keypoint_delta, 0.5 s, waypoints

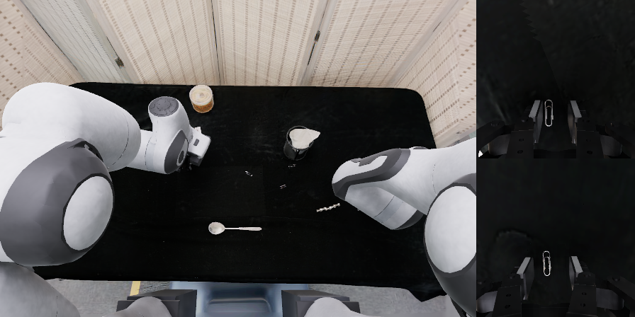R 376 818 214, 0 100 0, 15 0 -99, 34. L -178 829 356, 0 100 -1, -36 -1 -93, 25. Camera 849, -1 91 41, 100 1 0

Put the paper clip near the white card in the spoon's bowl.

R500500500499500505500500496 L500500500509499524491499477
